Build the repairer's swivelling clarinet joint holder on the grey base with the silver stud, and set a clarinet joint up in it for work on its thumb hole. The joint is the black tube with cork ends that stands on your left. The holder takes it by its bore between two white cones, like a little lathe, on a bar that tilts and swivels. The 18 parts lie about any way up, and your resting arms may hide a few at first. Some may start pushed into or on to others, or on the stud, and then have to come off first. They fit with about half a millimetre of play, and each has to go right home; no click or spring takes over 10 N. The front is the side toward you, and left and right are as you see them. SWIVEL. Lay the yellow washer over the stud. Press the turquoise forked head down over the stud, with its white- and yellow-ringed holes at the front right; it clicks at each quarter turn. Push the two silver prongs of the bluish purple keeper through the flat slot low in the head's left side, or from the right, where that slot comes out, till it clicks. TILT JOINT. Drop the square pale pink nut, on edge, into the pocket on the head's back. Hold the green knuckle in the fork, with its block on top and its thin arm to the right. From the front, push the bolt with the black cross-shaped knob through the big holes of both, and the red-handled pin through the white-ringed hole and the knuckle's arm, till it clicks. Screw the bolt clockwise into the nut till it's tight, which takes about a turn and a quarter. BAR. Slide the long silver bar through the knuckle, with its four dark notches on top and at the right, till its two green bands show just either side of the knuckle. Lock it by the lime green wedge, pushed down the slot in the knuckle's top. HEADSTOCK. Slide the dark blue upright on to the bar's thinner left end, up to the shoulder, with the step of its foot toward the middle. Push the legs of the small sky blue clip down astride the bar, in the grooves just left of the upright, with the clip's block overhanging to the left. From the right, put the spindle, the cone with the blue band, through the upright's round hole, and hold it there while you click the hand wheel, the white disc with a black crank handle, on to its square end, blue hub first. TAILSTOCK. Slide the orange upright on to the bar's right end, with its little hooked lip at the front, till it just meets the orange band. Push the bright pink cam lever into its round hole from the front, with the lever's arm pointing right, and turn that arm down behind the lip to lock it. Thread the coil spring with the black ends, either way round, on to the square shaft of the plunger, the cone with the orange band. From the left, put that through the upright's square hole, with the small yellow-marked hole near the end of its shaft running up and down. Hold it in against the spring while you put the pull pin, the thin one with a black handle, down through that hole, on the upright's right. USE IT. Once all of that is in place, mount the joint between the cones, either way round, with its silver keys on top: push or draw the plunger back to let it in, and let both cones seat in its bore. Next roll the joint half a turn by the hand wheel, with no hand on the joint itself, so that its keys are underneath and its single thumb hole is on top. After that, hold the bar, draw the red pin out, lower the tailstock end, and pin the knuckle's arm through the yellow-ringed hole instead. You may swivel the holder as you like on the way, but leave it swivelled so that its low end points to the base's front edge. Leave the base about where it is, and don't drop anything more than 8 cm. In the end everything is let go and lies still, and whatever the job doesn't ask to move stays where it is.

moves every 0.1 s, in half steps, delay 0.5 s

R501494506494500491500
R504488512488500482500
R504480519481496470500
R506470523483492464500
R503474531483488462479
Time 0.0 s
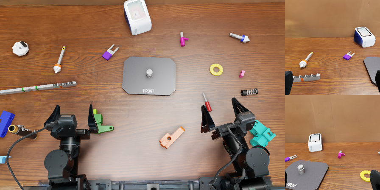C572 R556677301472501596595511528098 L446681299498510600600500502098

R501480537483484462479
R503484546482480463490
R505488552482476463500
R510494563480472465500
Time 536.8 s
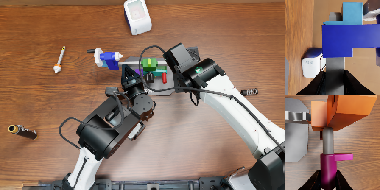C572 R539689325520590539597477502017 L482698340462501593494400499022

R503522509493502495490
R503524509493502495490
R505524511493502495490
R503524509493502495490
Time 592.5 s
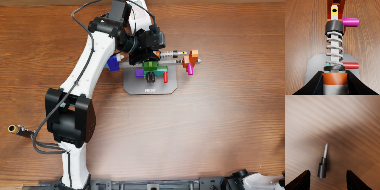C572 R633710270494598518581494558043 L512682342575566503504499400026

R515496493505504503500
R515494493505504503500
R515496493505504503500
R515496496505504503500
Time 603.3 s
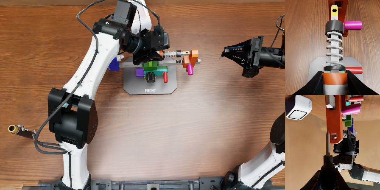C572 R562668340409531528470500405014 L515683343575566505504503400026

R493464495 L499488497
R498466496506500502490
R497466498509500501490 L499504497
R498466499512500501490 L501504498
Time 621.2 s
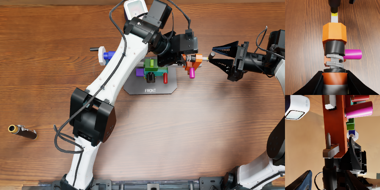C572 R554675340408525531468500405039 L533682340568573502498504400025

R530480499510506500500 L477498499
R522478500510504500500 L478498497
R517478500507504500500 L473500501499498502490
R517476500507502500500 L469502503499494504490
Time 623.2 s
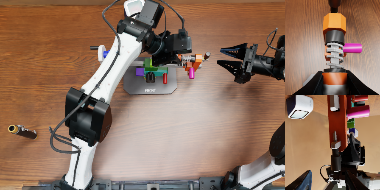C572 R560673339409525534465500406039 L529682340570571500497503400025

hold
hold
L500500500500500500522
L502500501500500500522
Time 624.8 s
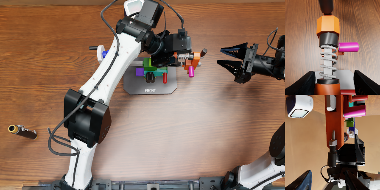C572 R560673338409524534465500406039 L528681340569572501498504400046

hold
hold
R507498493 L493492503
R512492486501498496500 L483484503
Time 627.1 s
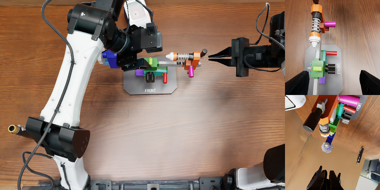C572 R547660329422559523503541409004 L502658328563578505501505400060

R499540497519484465500 L407538477497488539500
R501538498518486466500 L414536477497490537500
R502536497520484468500 L409534474496490538500
R506536499521484466500 L405534469495490540500
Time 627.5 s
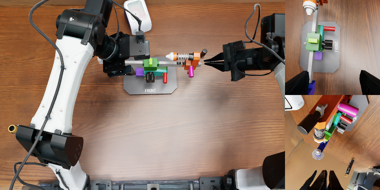C572 R545663328429567523517549414004 L490663325548587507506505400060

R504534501518486466500 L409530470494490537500
R504534501519486465500 L407528466495490540500
R506534502522484464500 L405528462493490542500
R507532500518486466500 L409524462493492539500
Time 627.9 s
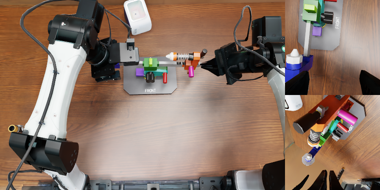C572 R543666327437573525531554422004 L479668323532594510511506401060

R509530501519486465500 L406522460492492540500
R508528503522486464500 L402520455491492542500
R508526503521486466500 L410518455490492539500
R511524502521486466500 L407514451491494542500
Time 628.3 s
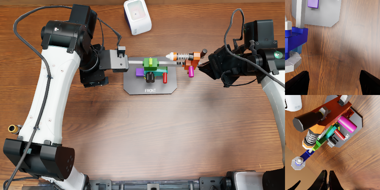C572 R542669326444578529544557431004 L467671320514599509515507401060

R511526505522486464500 L405512447489494544500
R511524505519488465500 L412512452490494539500
R511522505520488463500 L410510448489494541500
R513520506523488463500 L407510444485494543500
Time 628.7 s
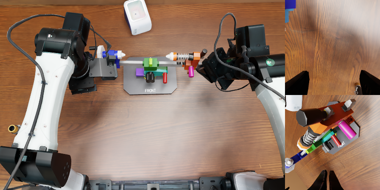C572 R541670326452581534557558442004 L455674315495600506518507402060

R514518505522490464500 L417508448487496540500
R515518506522490464500 L415508447486496541500
R514516507524490461500 L413510440485496543500
R514516507520490463500 L422508447487498540500
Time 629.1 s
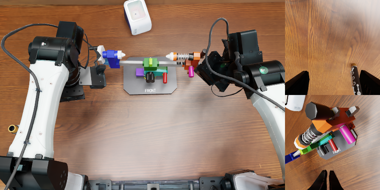C572 R540672325459582539568556453004 L444675309478597503520507402060

R515514506520492463500 L424516445486498541500
R514512507523492463500 L424526445486498541500
R515512506522492464500 L428530446486498539500
R515512506522494464500 L437542447486500534500
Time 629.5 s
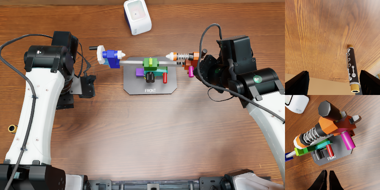C572 R539672325467582547578552465004 L433676302461592497521505402060

R517512507523494463500 L445552446486500531500
R515514506522494464500 L452556446485500526500
R515514506525494459500 L455550452487500523500
R514514505530494455500 L455544460490500518500
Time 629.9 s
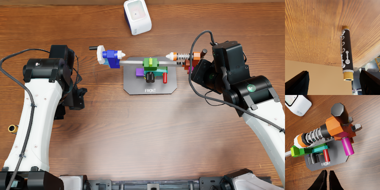C572 R539672325474580555586544477004 L423679294445583491521503402060

R515520503534496450500 L458534466491500513500
R519526501533498448500 L461530468489502509500
R523552499532502449500 L472520474490502508500
R527572496531504451500 L483512476489502505500
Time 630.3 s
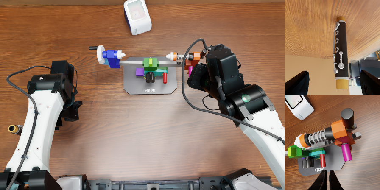C572 R538672325480575563593536487004 L416688288436575488521502402060

R531566494518506459500 L487506479492500504500
R533560491512508465500 L489506480494500505500
R528546495513508475500 L491506482494500505500
R526548491509506477500 L491506482495500507500
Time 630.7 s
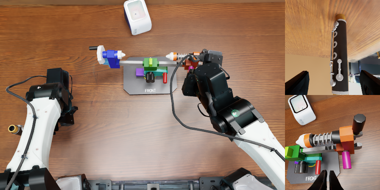C572 R536673325487564576598521499004 L411693286433573487522503402060

R526546491507506478500 L492504487
R522536493505506482500 L494502491
R520532492504506483500 L496500495
R518524495505506486500
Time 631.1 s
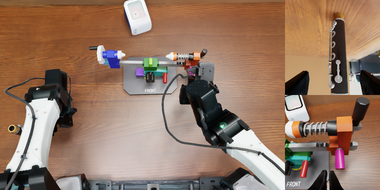C572 R537683324495556583600507502004 L410694285432572486521501402060

R516522501503506488500
R517522507501508488500
R518526510501508488500
R521532512499508487500
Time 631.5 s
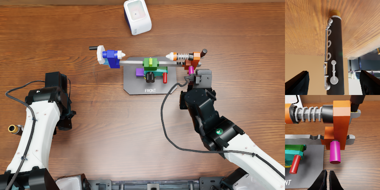C572 R539688322497553585600501502004 L409694283431570485521500402060

R520530506499508487500
R519528504496508488500
R521524502498508489500
R519522504498508489500
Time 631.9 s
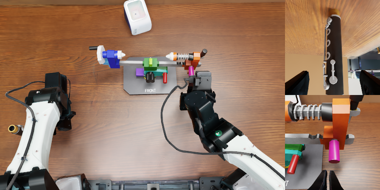C572 R539689323498551586600500502004 L409694283430570485521500402060

R521522502498508489500
R521522502498508489500
R518518502498506492500
R513508502501504496500
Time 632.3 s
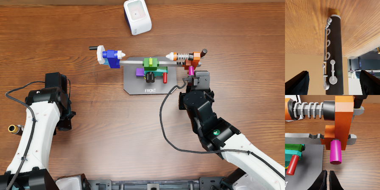C572 R539690323498550586600499503004 L409694283430570485521500402060

R506502502
hold
hold
hold
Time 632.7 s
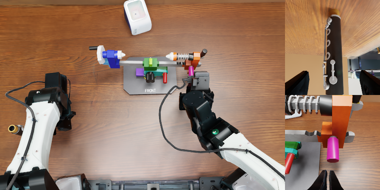C572 R540692323501551586600496501004 L409694283430570485521500402060

hold
R497502508502502504500
R495504514503502507500
R498508511501502506500
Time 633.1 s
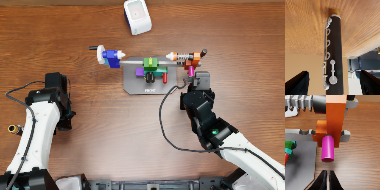C572 R541693324503551586600495500004 L409694283430570485521500402060

R499506509
R498502511
R496502509
R493496510
R491490513
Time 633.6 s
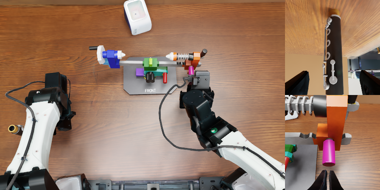C572 R541693325503549587600496499004 L409694283430570485521500402060

R490486515504498505500
R487484515504498505500
R487482513504496505500
R487482513504496505500
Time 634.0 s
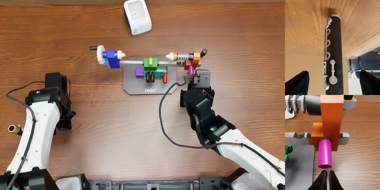C572 R542694326505550587600496497004 L409694283430570485521500402060

R487480513504496505500
R486482510503496507500
R486482510503496507500
R484482509503496507500
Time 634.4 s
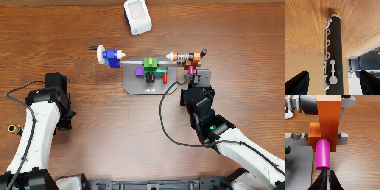C572 R542695327505550587600496497004 L409694283430570485521500402060

R486482510504498505500
R488486507
R493494503
R496498499
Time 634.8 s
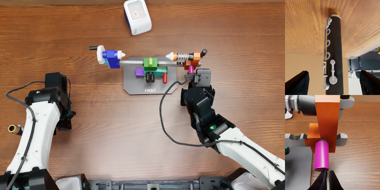C572 R543695327505549587600496496004 L409694283430570485521500402060

hold
hold
L498504503501488498500
L495506507499476497500
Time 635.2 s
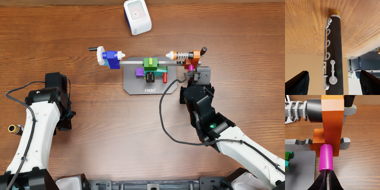C572 R541693329504548588600497497004 L409694283430570485521500402060

L491508513501466498493
L490506522504460501493
L494500520508470503500
L498498518508482503500
L498494513506490502500
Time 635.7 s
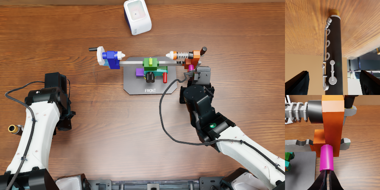C572 R541693329504548588600498497004 L409695283431570483523499403060

L498494513504494501500
L498496513
L499496512
L499498509
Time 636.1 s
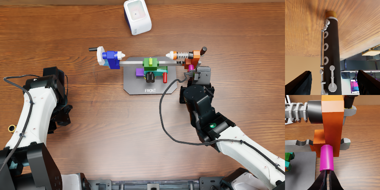C572 R541693329504548588600498497004 L408696283435571472538498407054

L499498504
hold
hold
hold
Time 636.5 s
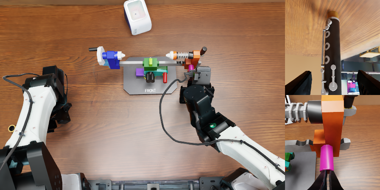C572 R541693329504548588600498497004 L408696284435571472540500409054

hold
L486516493498506499500
L476530486497512501500
L473538476496516499500
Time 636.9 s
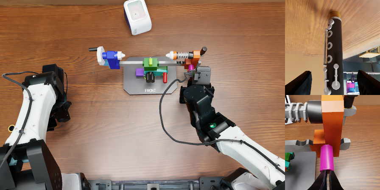C572 R541693329504548588600498497004 L408696285436571471541500409054

L483524469490516500500
L484512474492512502500
L483512479493508503500
L481514478493506503500
L484514477493506503500
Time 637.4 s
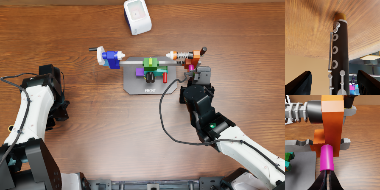C572 R541693329504548588600498497004 L405699286436572474541503409054

L487512479493506503500
L489510480495506504500
L489512480495504504500
L489512480495504504500
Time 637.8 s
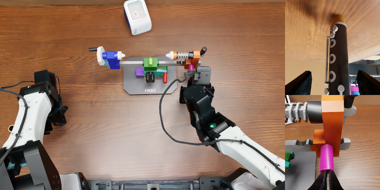C572 R541693329504548588600498497004 L402702284436572475538501407054

L491508482496504502500
L495504482494504501500
L500502483494504501500
L502502487496504502500
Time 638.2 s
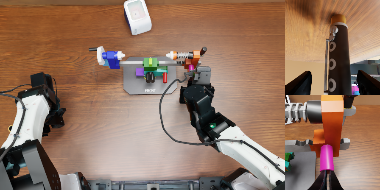C572 R541693329504548588600498497004 L400704283435572475537501407054

L500502486
L502502487
L500500490
L499496494
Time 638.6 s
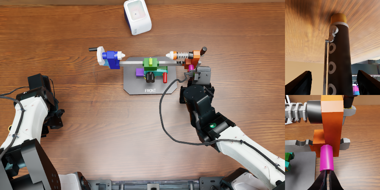C572 R541693329504548588600498497004 L399705282435572475537500407054

hold
hold
hold
hold
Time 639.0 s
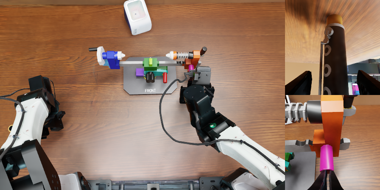C572 R541693329504548588600498497004 L399706281435572474536499407054

hold
L500502500500500500460
L500502500500500500460
L500502500500500500468
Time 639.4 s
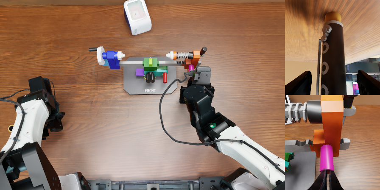C572 R541693329504548588600498497004 L399706280434571475535499406054

L501502498500500500470
L501500498500500500470
L501502498498500499470
hold
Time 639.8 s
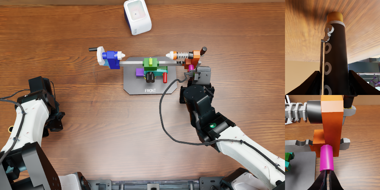C572 R541693329504548588600498497004 L399706280434571475535500406032

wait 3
R496500485500496500500 L501490503
R493500468501492498500 L501478503
R477486470507490497500 L501460506
R466478475512492496500 L500444514506500502490
R460478487515496496500 L513426513512500503490
R458470501518500498500 L528420502515500503490
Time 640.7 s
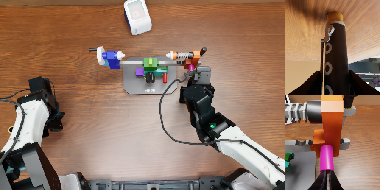C572 R541693329504548588600498497004 L399706280434571475535500406031

R467476506514502497534 L547424498519502501490
R472476510512502496534 L558432501524502497490
R478476507511502498516 L554444506525500495490
R485484504508502498500 L558462532533500484490
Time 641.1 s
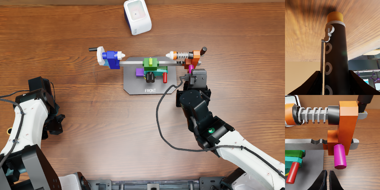C572 R536689326499544590600498502004 L400702277436570470535493407031

R493490503 L564476558537502474490
R496494502 L554484556531504475490
R496494502 L559488560529506472490
R494494501 L564488566529508469490
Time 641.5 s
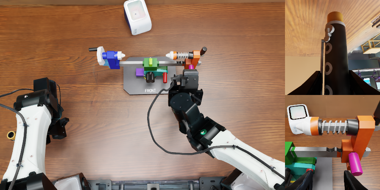C572 R530686327499538593600497502037 L408692273436572473532493406031

R494494501 L557484566528508470490
R496496499 L560484568528510470490
L566486577528514466490
L561484573526514469490
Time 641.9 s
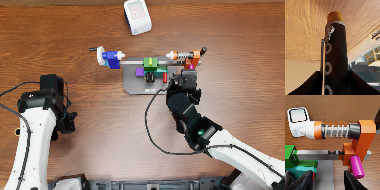C572 R529685327501536593600497501037 L416690278443580484529501404031

L566482574524516468490
L572482576523518467490
L567482572521518469490
L572478571521520469490
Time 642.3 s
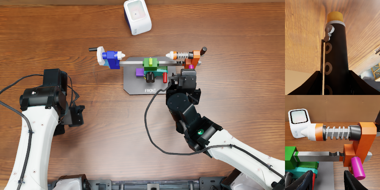C572 R529684327500535594600497501037 L424689285454589495525507404031

L577472572523522467490
L572472569521522469490
L576468569521524469490
L582464568523526467490
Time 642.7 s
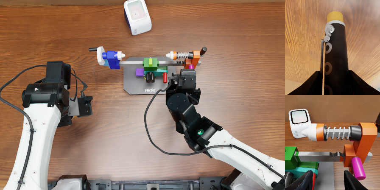C572 R529684327500535594600497501037 L432688294467594508521515403031

L578462563521524469490
L582458561521526469490
L586454562523528467490
L581454558520526470490
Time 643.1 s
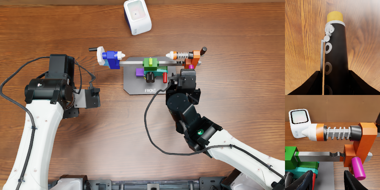C572 R529684327500535594600497501037 L440686302480596519514522403031

L585450553521528469490
L589444554523530467490
L584446548520528470490
L588442545521530469490
